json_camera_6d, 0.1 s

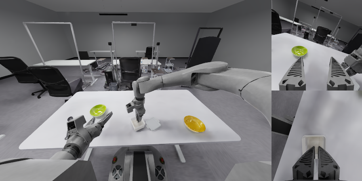R 22 253 646, 0 84 54, -41 -50 77, 14. L -221 171 507, 3 -19 98, 94 -33 -9, 119. Base. Camera 615, 0 -84 -55
{"right": {"position": [0.022, 0.253, 0.646], "rotation": [-0.913, 0.220, -0.345, -0.409, -0.496, 0.766], "gripper": 0.014}, "left": {"position": [-0.221, 0.171, 0.507], "rotation": [-0.339, -0.925, -0.173, 0.940, -0.327, -0.094], "gripper": 0.119}, "base": [0.000, 0.000, 0.000]}

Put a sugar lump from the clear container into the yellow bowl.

{"right": {"position": [0.023, 0.260, 0.649], "rotation": [-0.913, 0.220, -0.344, -0.408, -0.494, 0.768], "gripper": 0.014}, "left": {"position": [-0.221, 0.171, 0.507], "rotation": [-0.339, -0.925, -0.173, 0.940, -0.327, -0.094], "gripper": 0.119}, "base": [0.000, 0.000, 0.000]}
